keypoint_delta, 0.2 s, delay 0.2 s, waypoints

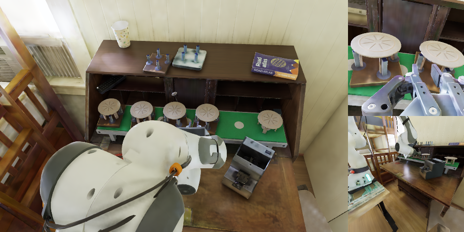R 53 785 591, 14 30 94, 99 -13 -11, 28. Camera 947, -3 77 63, 100 4 0

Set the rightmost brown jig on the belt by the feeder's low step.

R500522500504484505512495497
